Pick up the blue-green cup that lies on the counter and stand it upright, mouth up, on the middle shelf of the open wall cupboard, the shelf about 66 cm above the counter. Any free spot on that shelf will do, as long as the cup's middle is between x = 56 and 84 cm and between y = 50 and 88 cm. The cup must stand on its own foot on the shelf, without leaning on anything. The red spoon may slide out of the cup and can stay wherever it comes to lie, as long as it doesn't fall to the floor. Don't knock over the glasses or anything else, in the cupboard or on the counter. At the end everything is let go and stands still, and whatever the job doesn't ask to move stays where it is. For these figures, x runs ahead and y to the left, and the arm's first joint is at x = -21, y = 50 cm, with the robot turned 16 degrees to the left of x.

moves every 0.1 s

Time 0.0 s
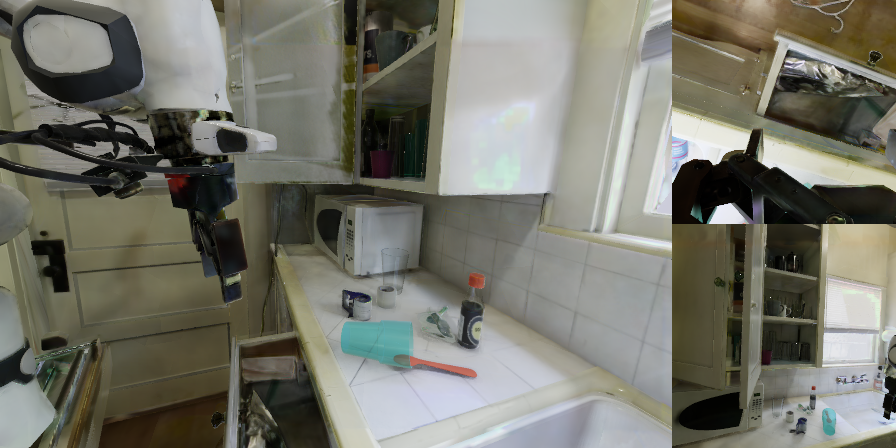C511 R461540335505600508439497579089e343442314

R506502505500504500500
R512503510500507501500
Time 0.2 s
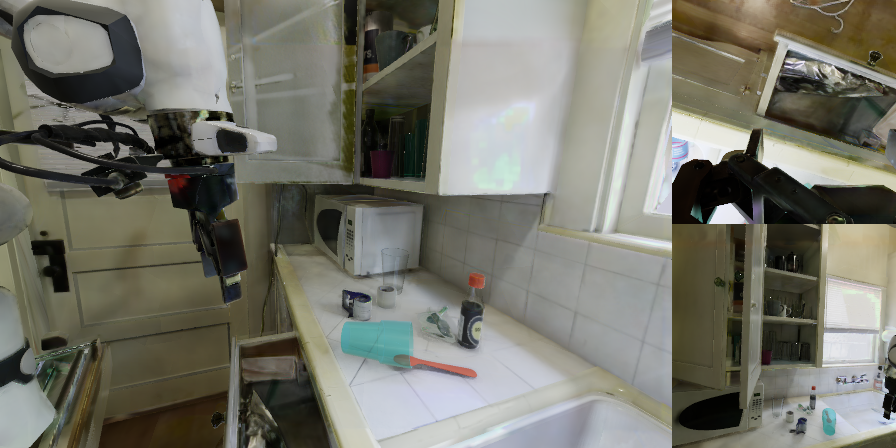C511 R462540335505600507440497580089e344442315

R527507521499515501500
R540509532499521502500
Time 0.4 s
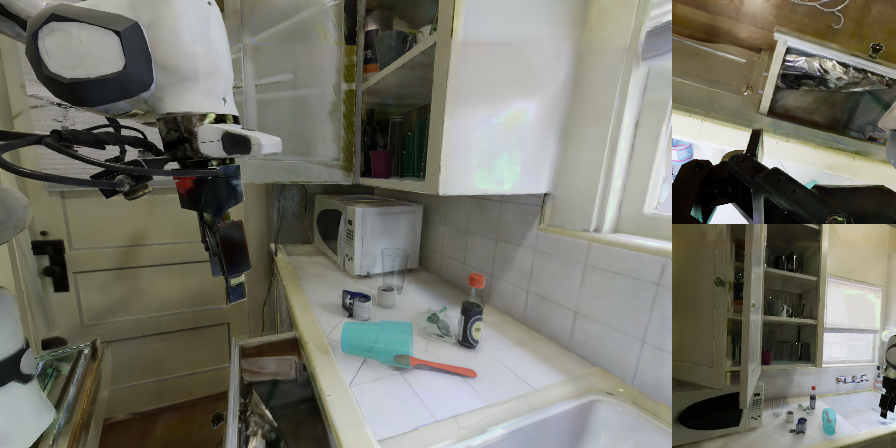C511 R464541338506600507446497584089e347440316

R556515544499529503500
R568520552498535504500
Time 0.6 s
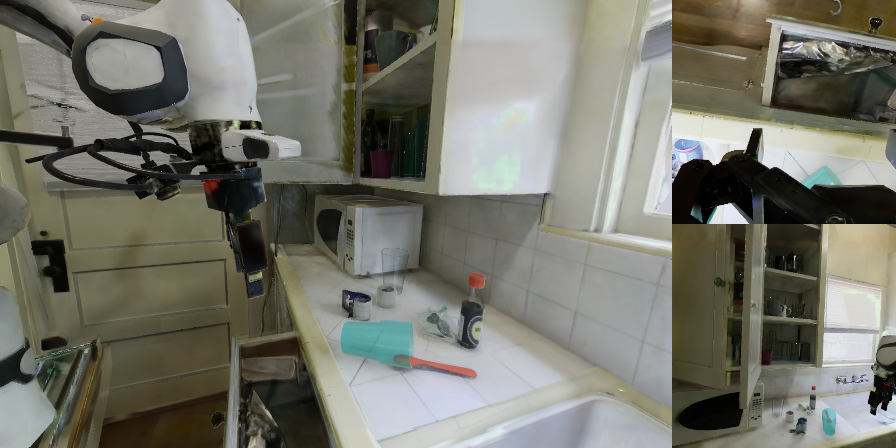C511 R468541342506600507454497589089e352438318

R576526556498539505500
R581531558497540506500
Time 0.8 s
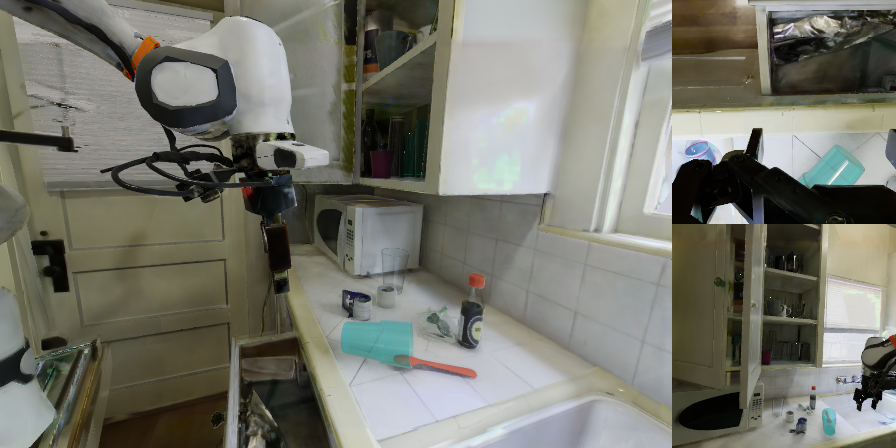C511 R480545352506600505476497597089e367435326

R581535557498539506500
R580537555498537505500
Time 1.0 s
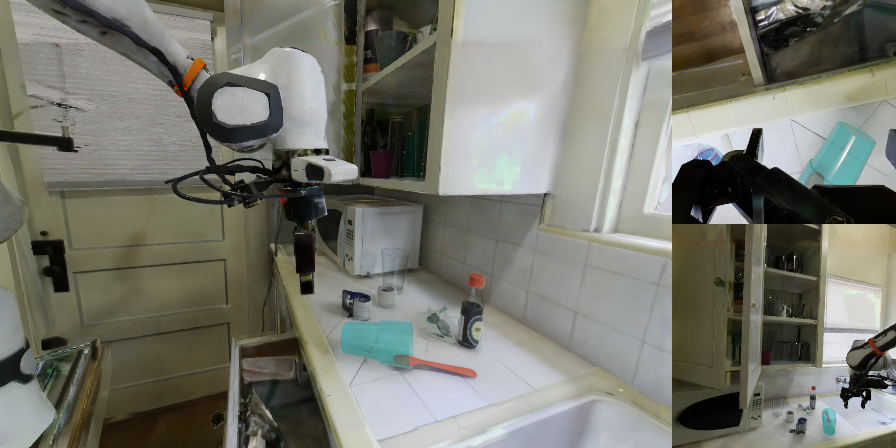C511 R490549360504600503496497600089e381435334

R573537550498533504500
R567536545498530503500
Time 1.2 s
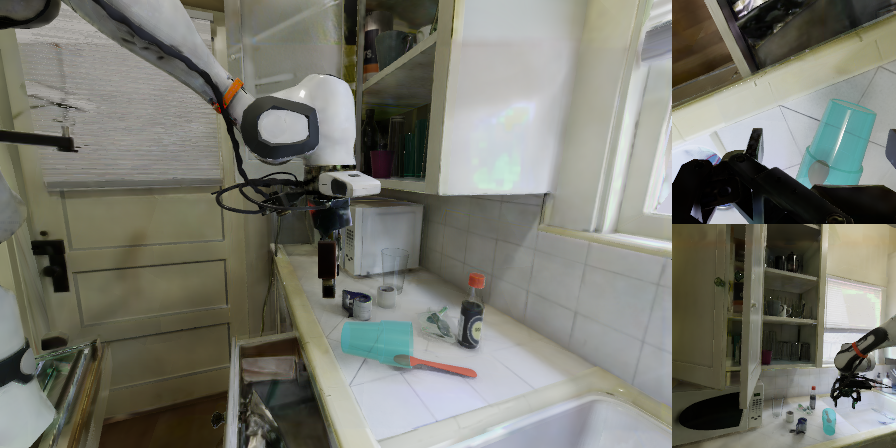C511 R500555367502600501512498599089e393438341

R557532538499525502500
R549528533499521502500
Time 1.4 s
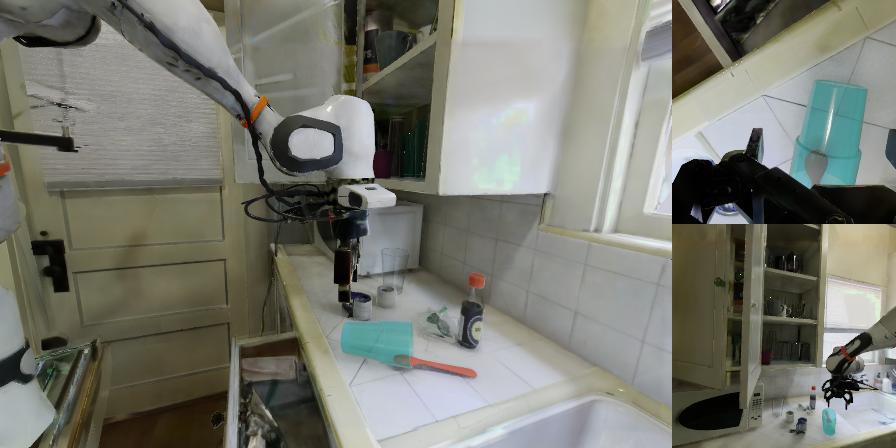C511 R506558372501600500521499598089e400441345

R538521526500516502500
R530516521500513502500
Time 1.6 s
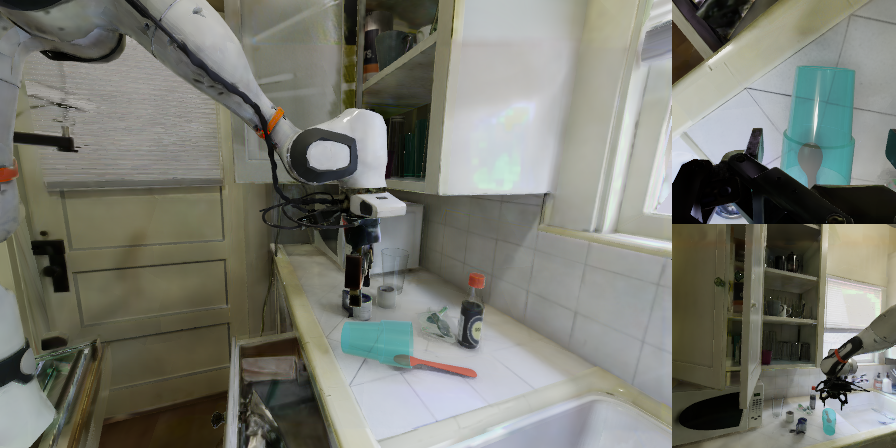C511 R513563376501600500531500595089e408445350

R519508514500509502500
R510503509501506502500
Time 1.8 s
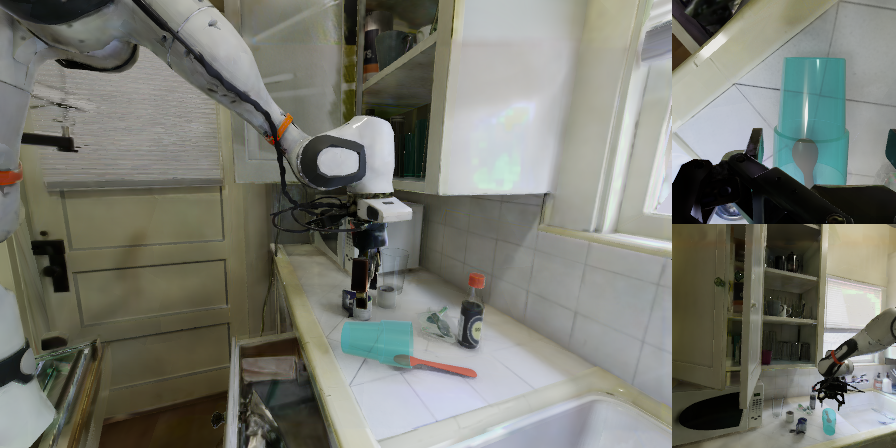C511 R516565378501600499534500594089e411447352

R504499505501504501500
R500497504501503501500
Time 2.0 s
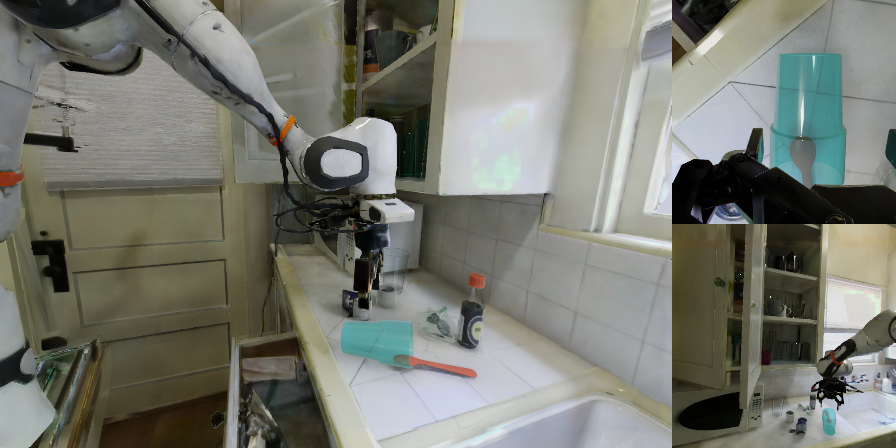C511 R517565378501600499535500594089e412448352

R499497503
R498498503
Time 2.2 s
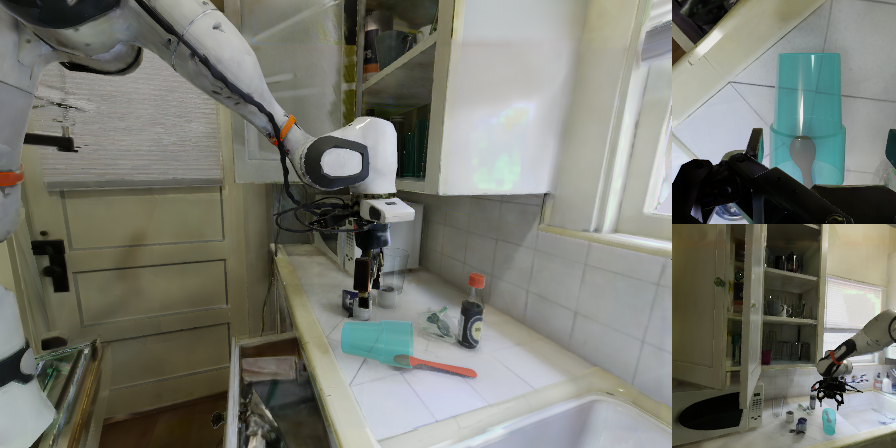C511 R517565378501600499536500593089e412448352

R498498502
R498499502
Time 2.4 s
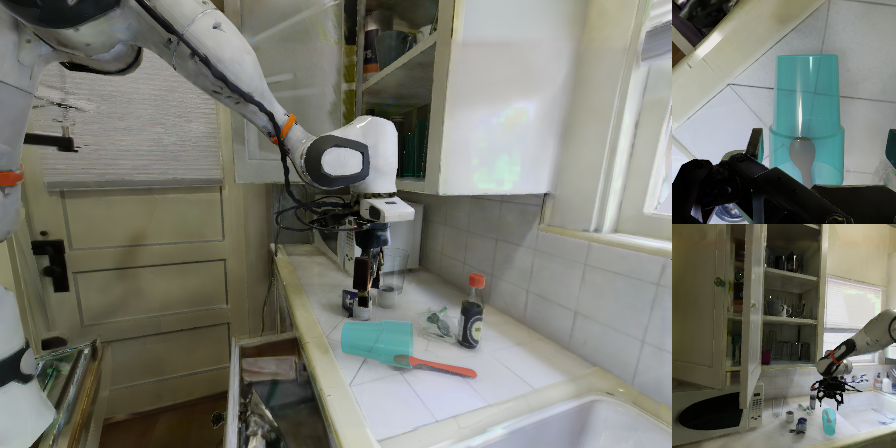C511 R517565379500600500537500593089e412448352

hold
hold
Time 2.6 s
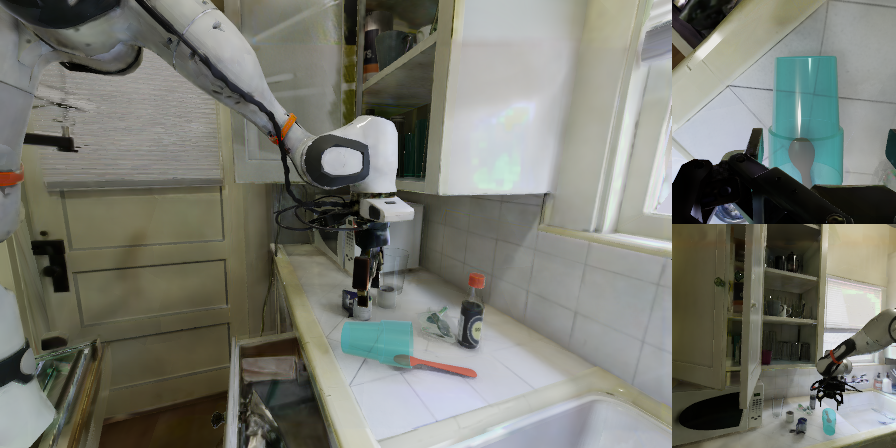C511 R517565379500600500537500593089e412448352

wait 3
R499510499500499500500
R497520498500498500500
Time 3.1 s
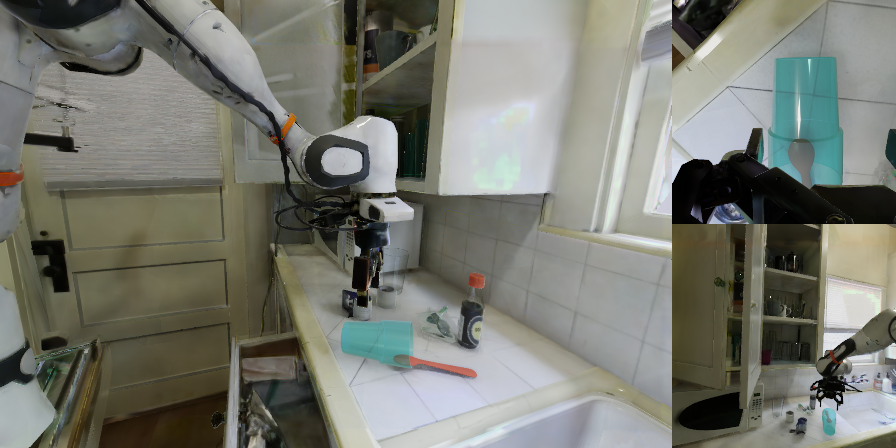C511 R516565379500600500537500593089e412448353

R495539498500497500500
R495555498500496500500
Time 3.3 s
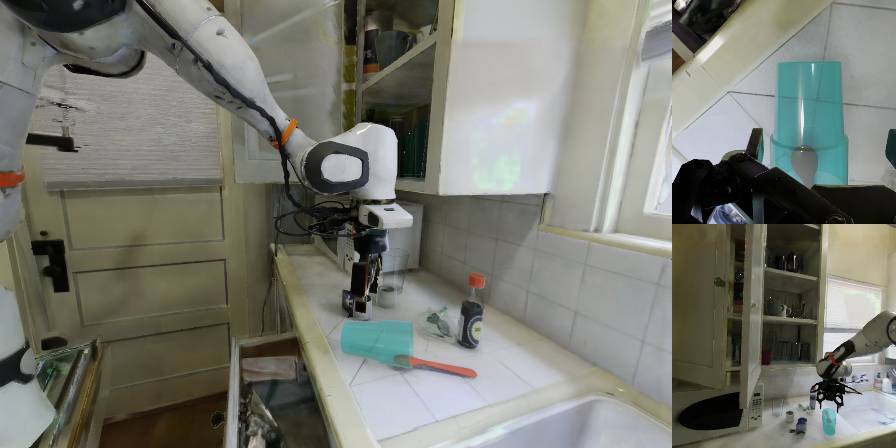C511 R515569379499600500537501593089e413449353

R496561499500496499500
R499561500501496499500
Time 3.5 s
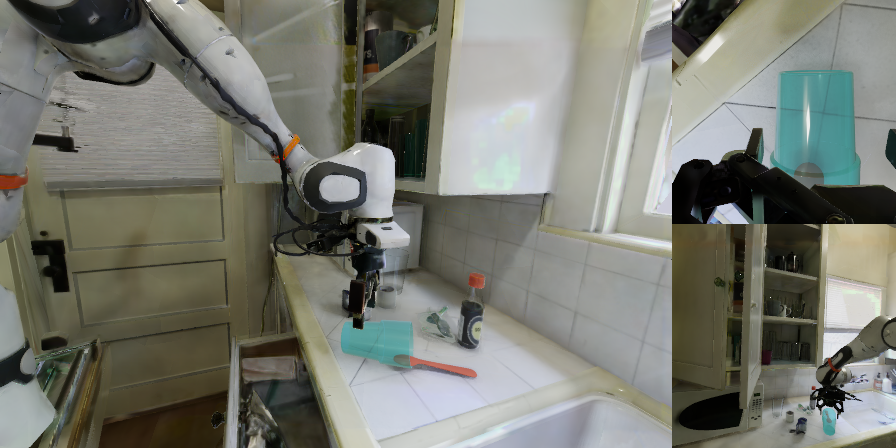C511 R515576379498600499537501593089e416451355

R501549500501496498500
R502538500501496498500
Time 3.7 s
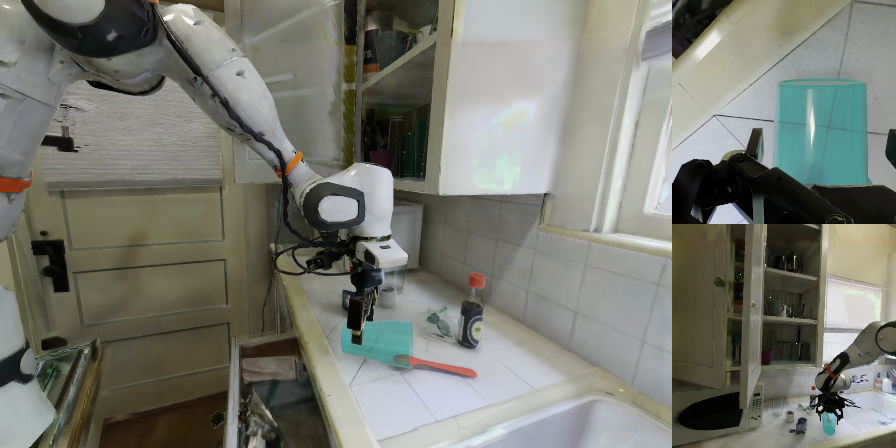C511 R514586379498600499536502593089e419454357

R502522499501497498500
R502510499502497498500
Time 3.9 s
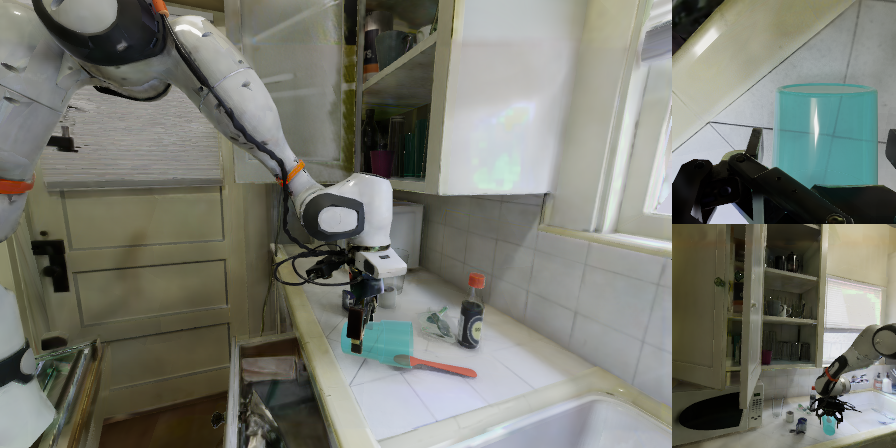C511 R514590379498600498536502593089e421456358

R503503500502497498500
R503500500502497498500
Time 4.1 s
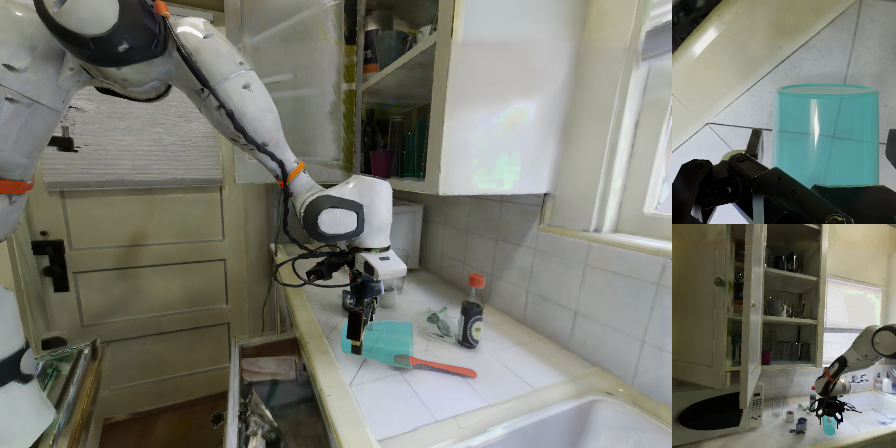C511 R514590379498600498536502593089e421456358

R502500500502497498500
R502500500502497498500
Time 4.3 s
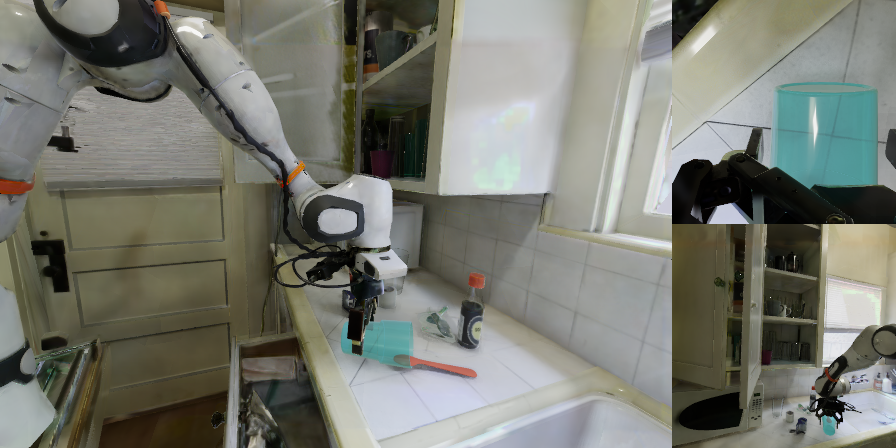C511 R515590379499600499536501593089e421456358

R501500499501497499500
R499501498
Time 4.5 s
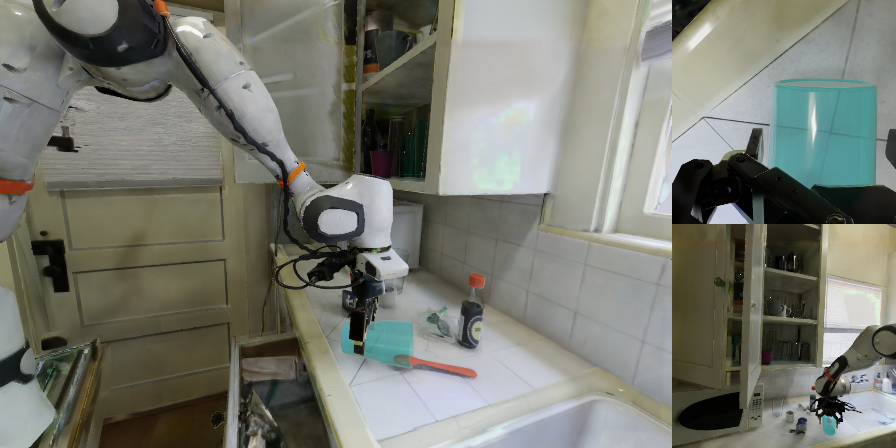C511 R515590379499600500534501594089e421456358

R498501499
R498501499
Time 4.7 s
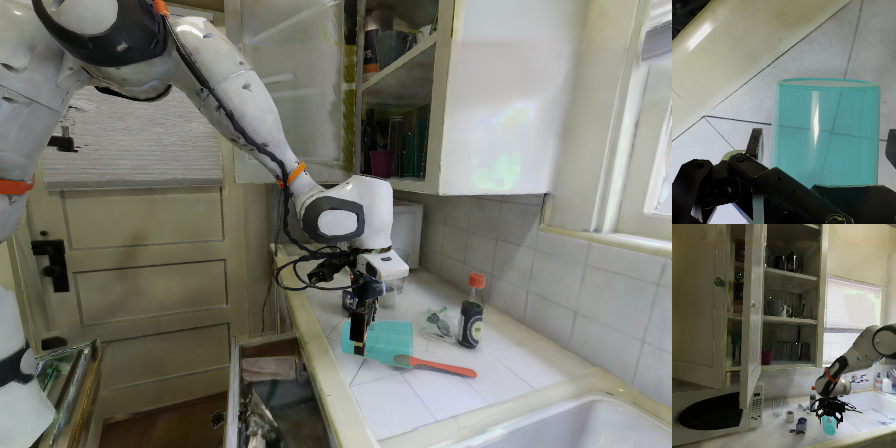C511 R515590379499600500534500594089e422456357

R498500500
hold
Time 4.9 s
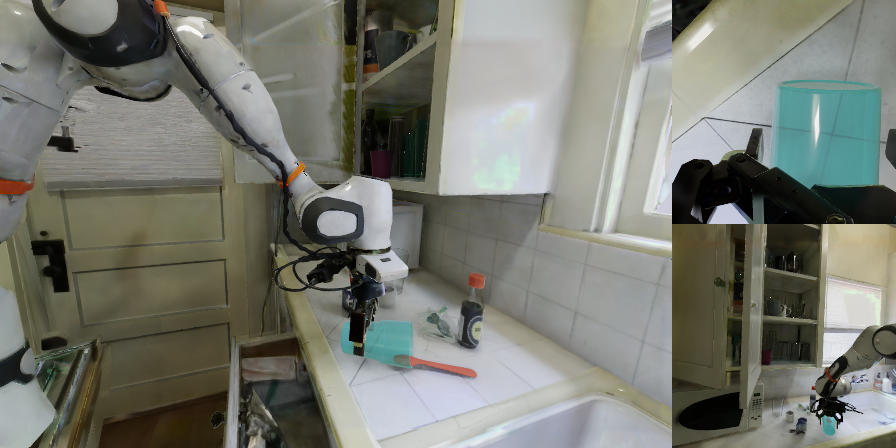C511 R515590379499600500533500594089e422456357

hold
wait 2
R500498499500501500460
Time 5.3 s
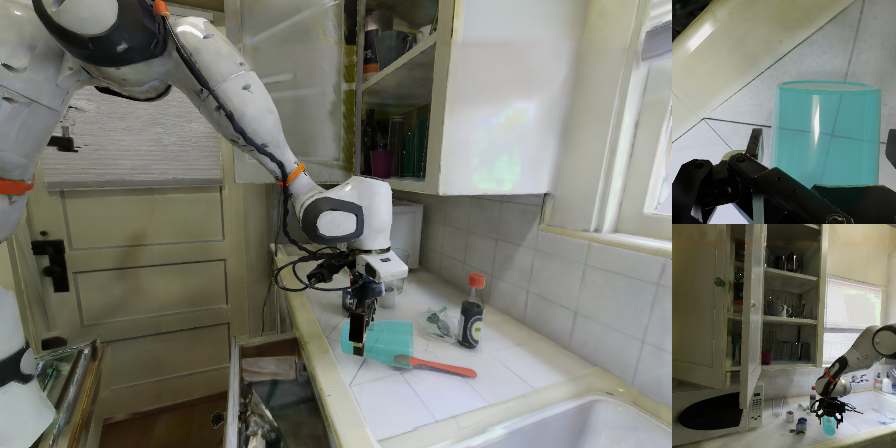C511 R515590379499600500533500594089e422456357

R499498499500501500460
R499499499500501500460
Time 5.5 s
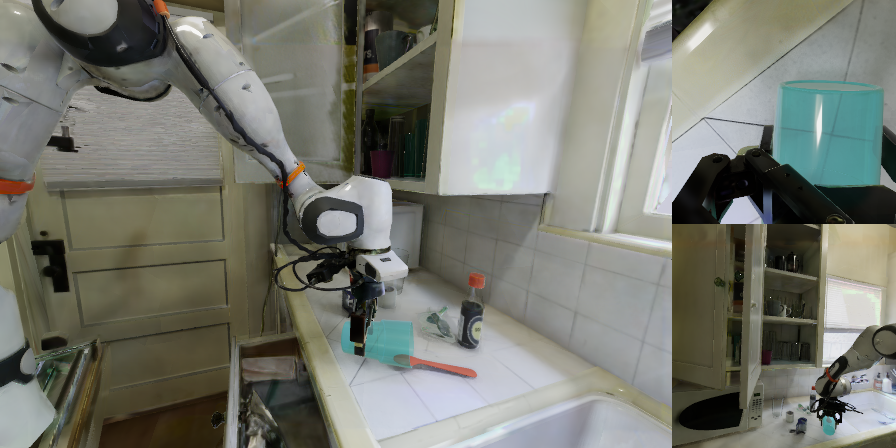C511 R515590379500600500533500594073e421456357

R499499499500501500460
R499499499500501500460
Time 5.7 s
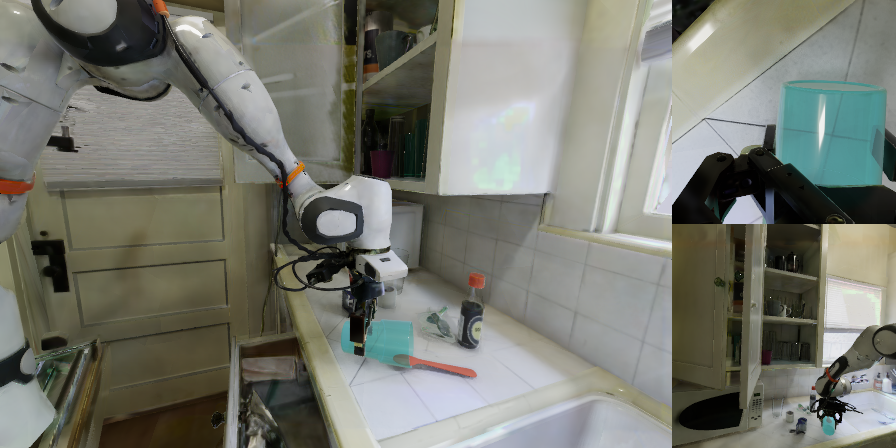C511 R515590379499600500533500594071e421456357

R500499500500501500460
R500499500500500500460
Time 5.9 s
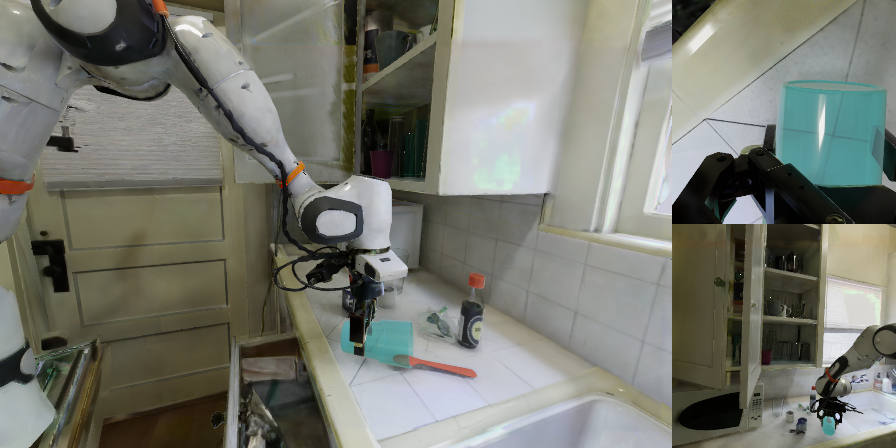C511 R515590379499600500534500594071e421456357

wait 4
R496491502
R491483503
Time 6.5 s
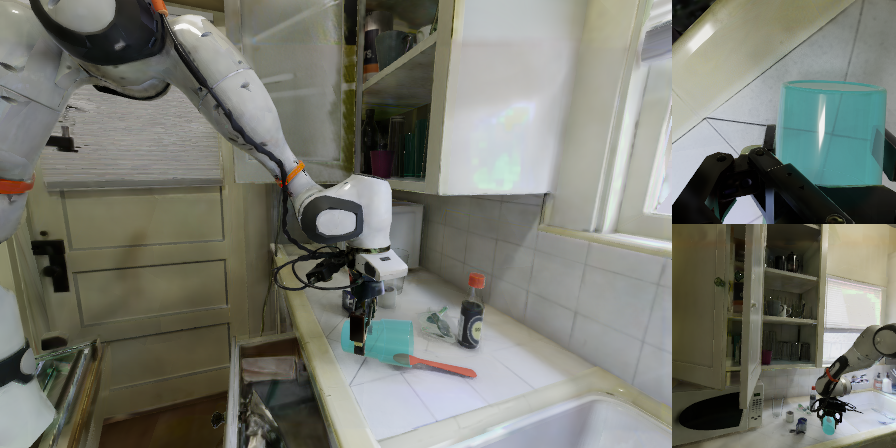C511 R515589379500600500534500594071e421455357

R484470505
R478461507
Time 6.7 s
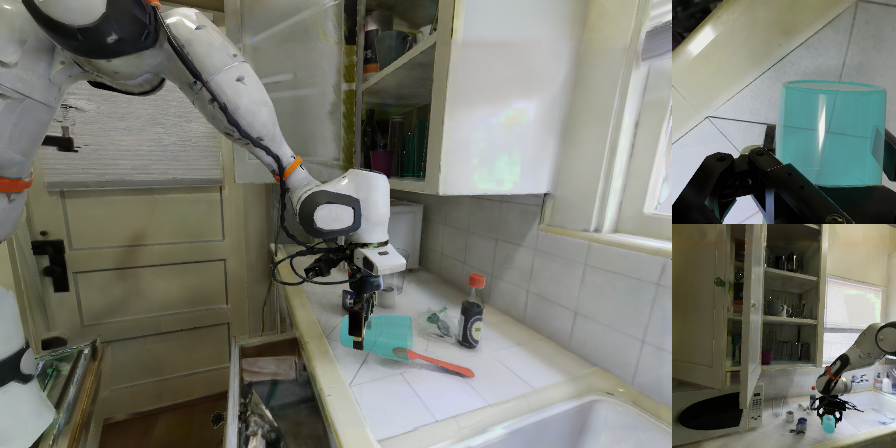C511 R514586380500600501534499594071e418453356

R473448510499500499490
R472440511498499497490
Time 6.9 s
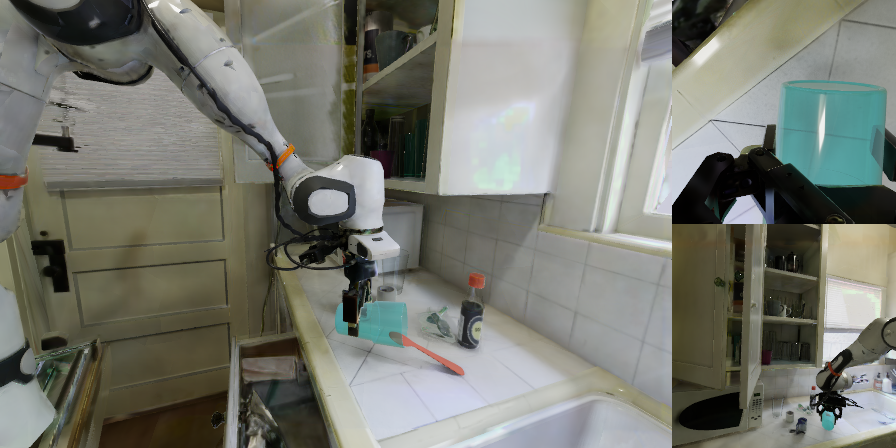C511 R511579382501600502533498594071e414450354

R475425513498497493490
R479414516498496489490
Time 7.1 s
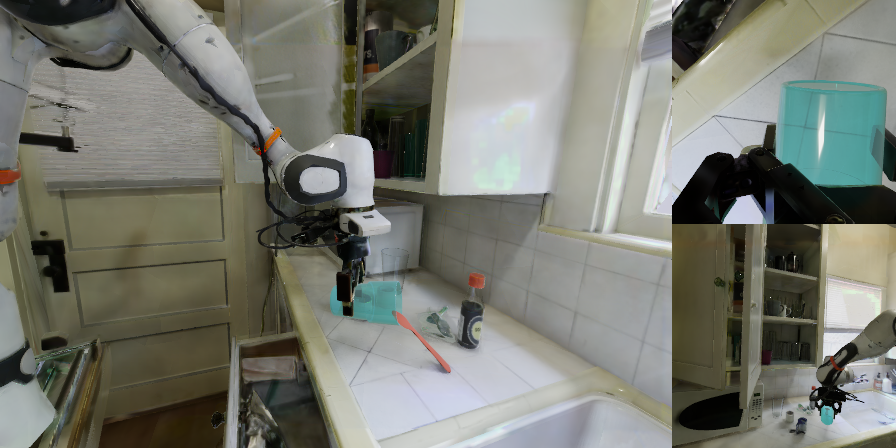C511 R509568385505600502532497595071e407445352

R483405518498495484490
R485401519498494481490
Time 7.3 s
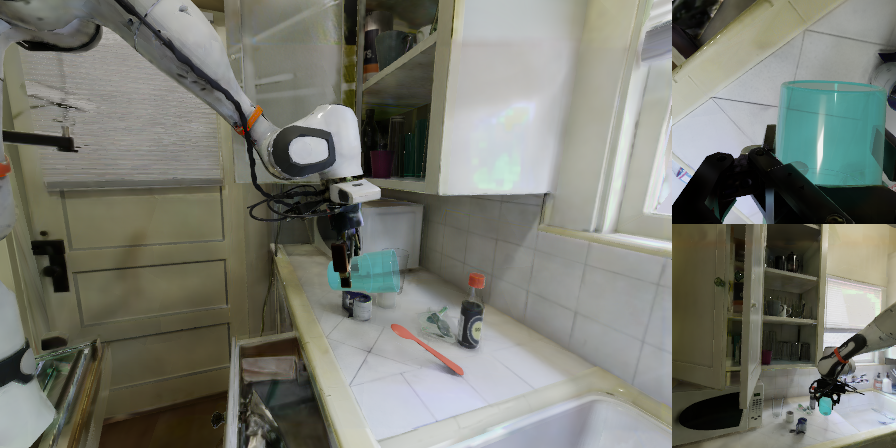C511 R508554389514599502528494596071e398440348

R485399520498493478490
R487400521498492476490
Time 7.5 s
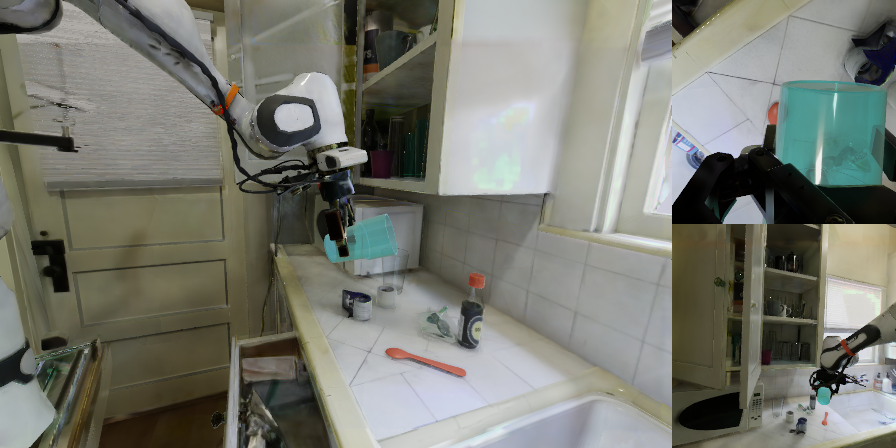C511 R506539392525597502524492597071e389437343

R489400524498491473490
R491400526498490470490
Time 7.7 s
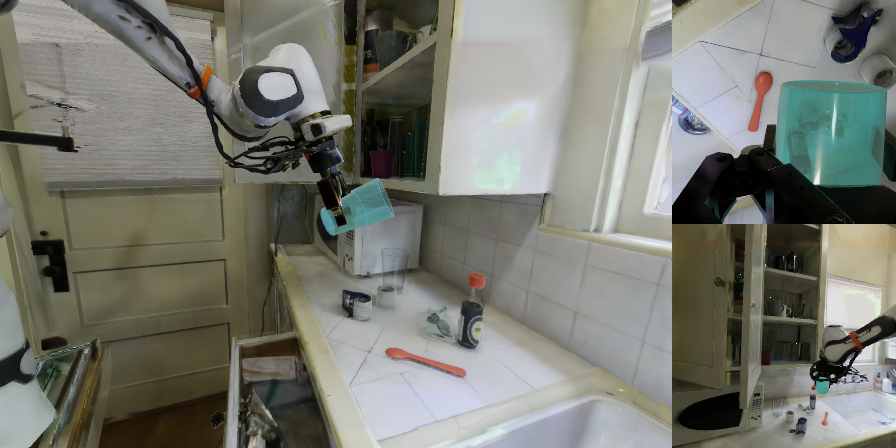C511 R505523396538593503518490598071e380435337

R494400528499489467490
R495400528499488466490
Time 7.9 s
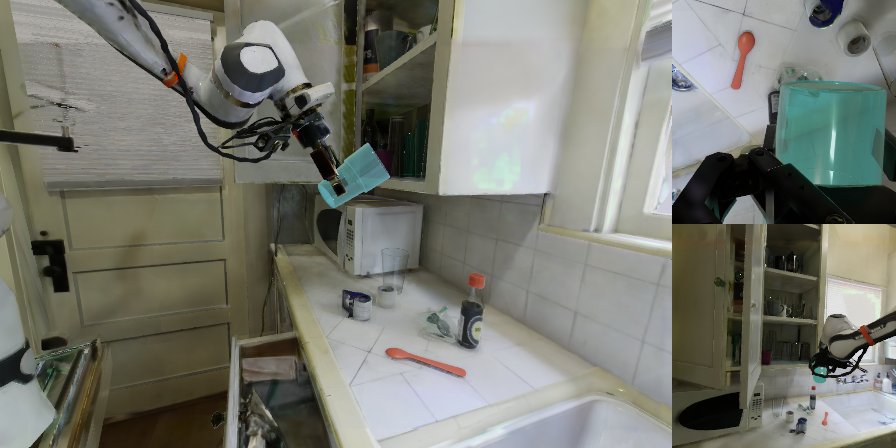C511 R504507401553585505510488599071e373434333

R496400528499488465490
R498400527499488465490
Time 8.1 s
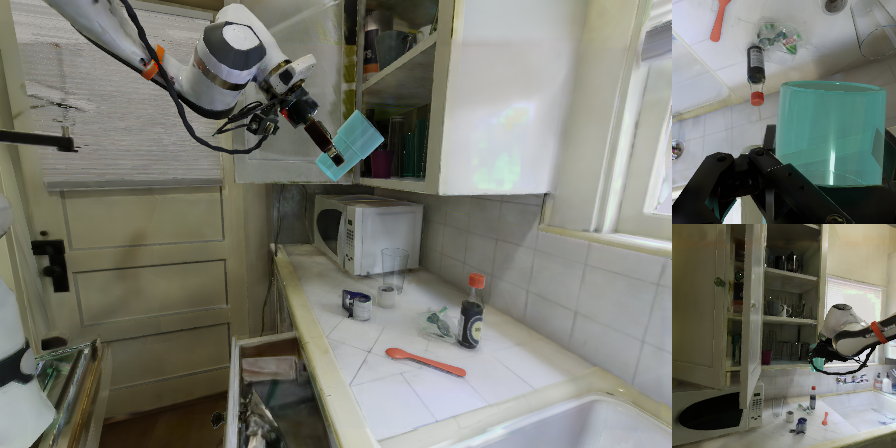C511 R503492406566574509501487599071e366435330

R500400527499488464490
R501401527499488465490
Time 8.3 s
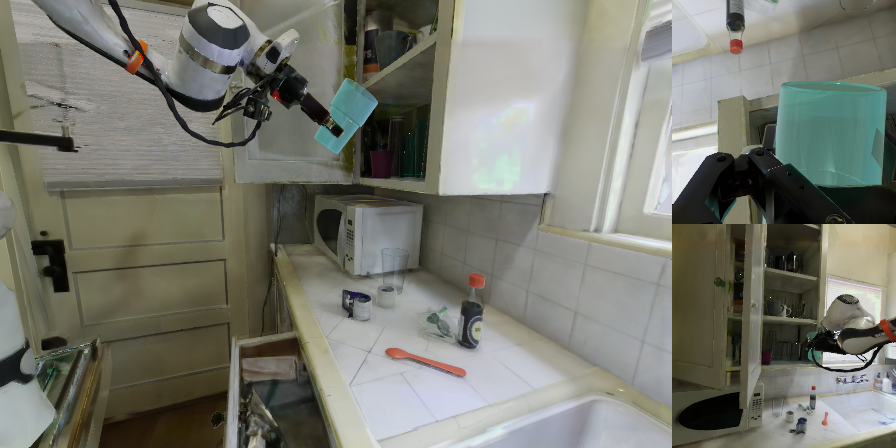C511 R502476410578561514492488599071e361435328

R507402528499489466490
R513401530499490468490
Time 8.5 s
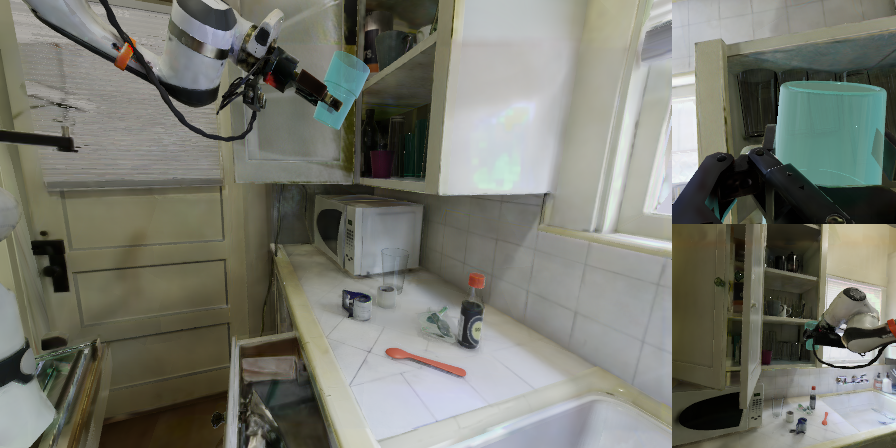C511 R501462414586546519483490598071e358436328

R524404533499491472490
R534407535499492475490
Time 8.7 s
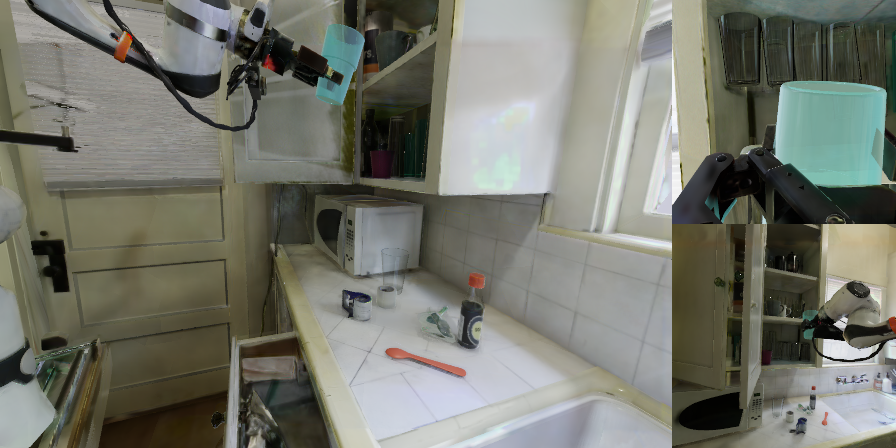C511 R502448418591534524477493597071e357436330

R542418536500493479490
R549427538500494483490
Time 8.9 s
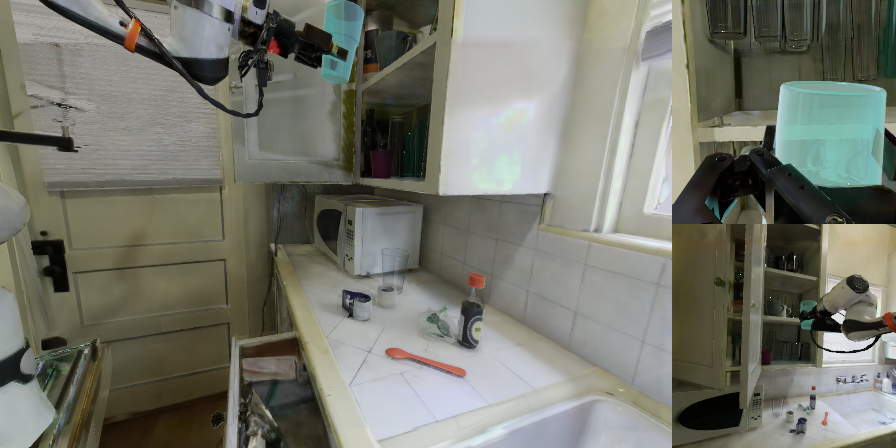C511 R505436422593524527473496596071e359435332

R552441536500496487490
R552449534500496490490
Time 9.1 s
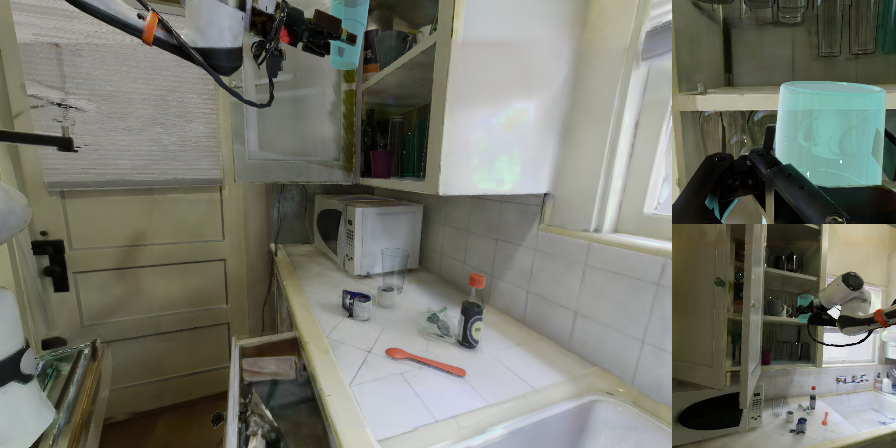C511 R509429424594519528472498596071e363435335

R546460529500497492490
R541467524499498494490
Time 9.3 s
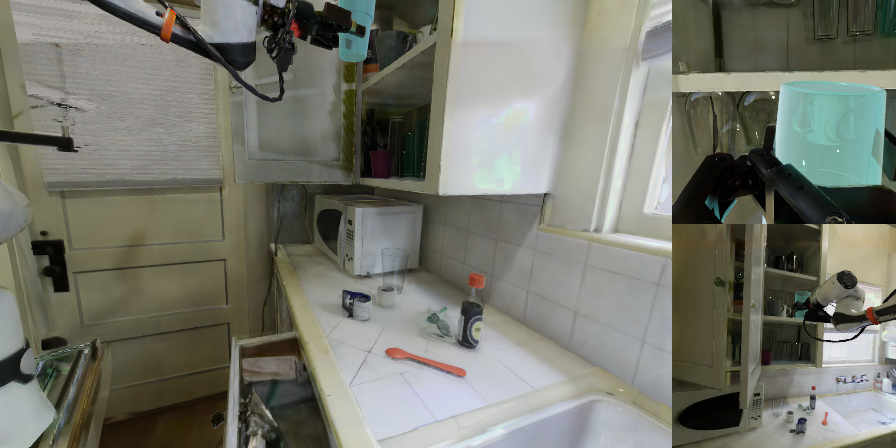C511 R514423429594516530470497595071e370434338

R532478517498498495490
R524485512498499496490
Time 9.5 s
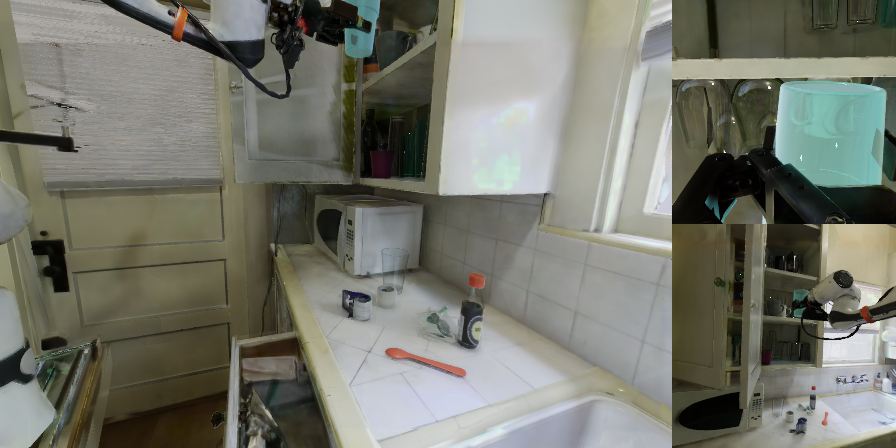C511 R517420430594514530470498595071e373434339

R518491509498499497490
R515494507498499497490
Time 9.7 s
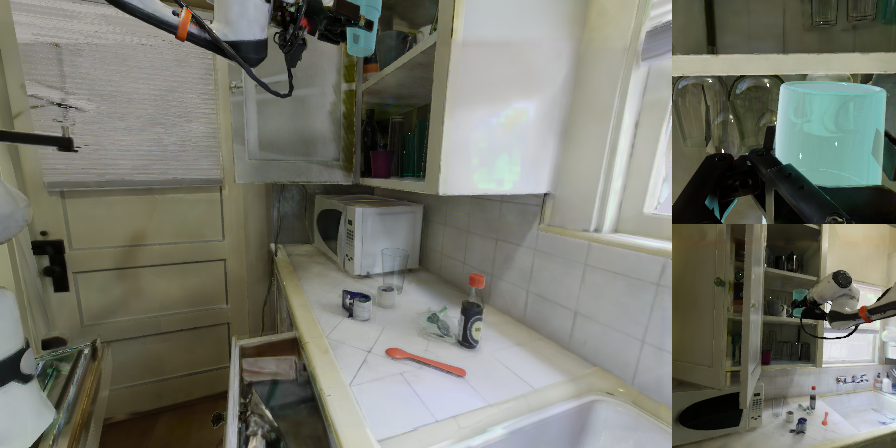C511 R518419431594514530470498595071e374435340

R514495506498499498490
R514496505498500498490
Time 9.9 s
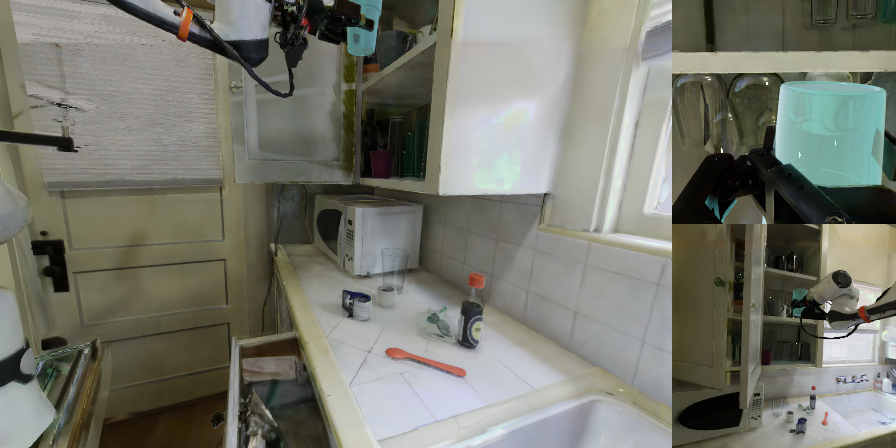C511 R519419431594513531469498595071e375435340

R512497504
R509498504
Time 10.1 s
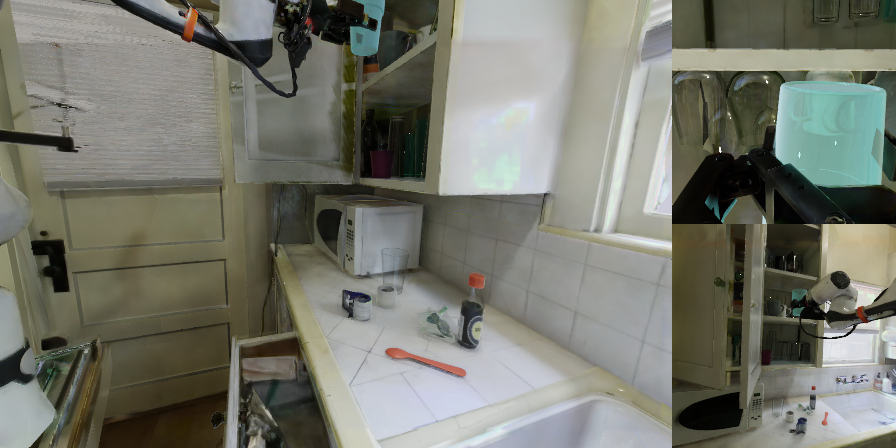C511 R521418432594513530469499595071e377435341

R505498502
R501498501
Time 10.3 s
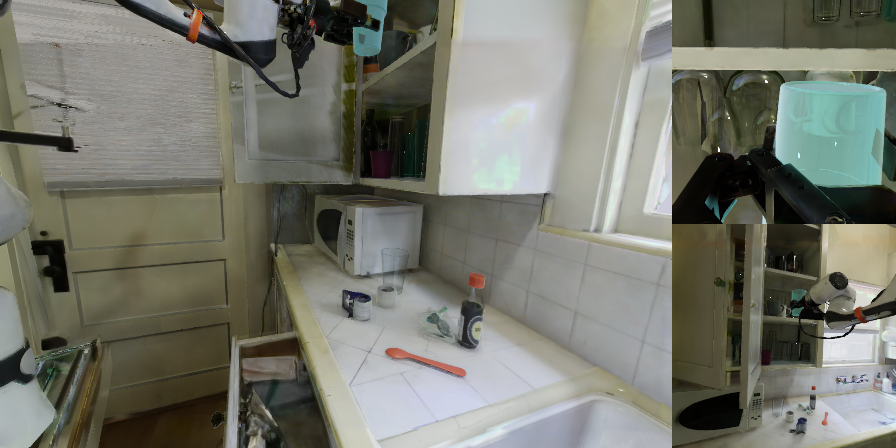C511 R522418432594513530469500595071e378435341

hold
R497500499
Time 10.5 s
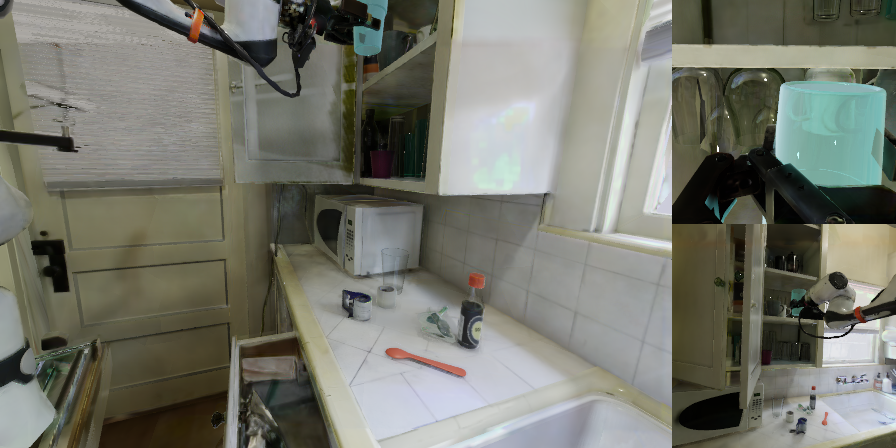C511 R522418433594512531469500595071e378435342

R498501498
R498501498
R498501498
R498501498
R498501498
R498501498
R498501498
R507500501
R517499504
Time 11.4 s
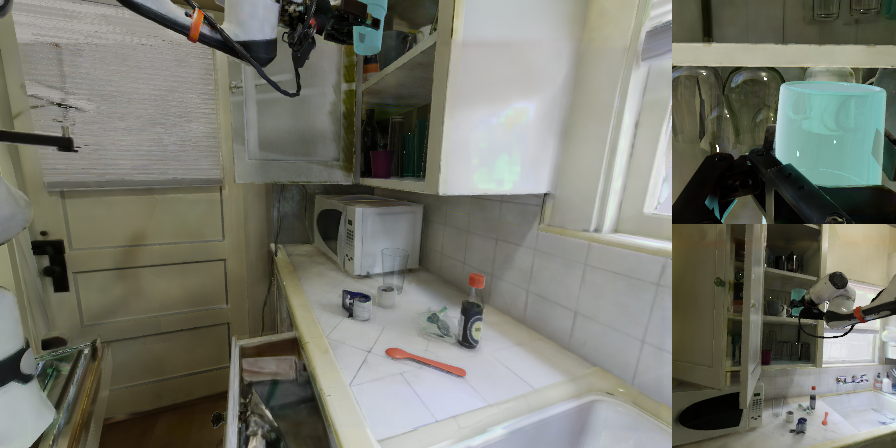C511 R522418433594512531469500595071e379435342

R532497509
R546496514
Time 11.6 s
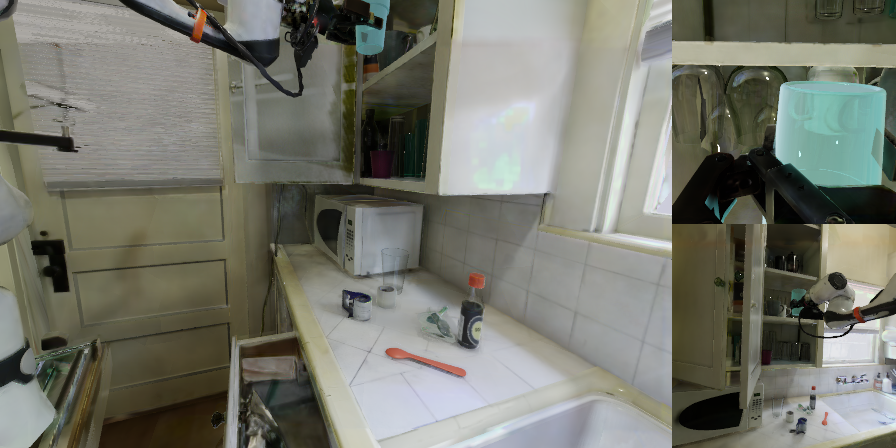C511 R524417433595512530470501595071e381435342

R554496518
R557498521
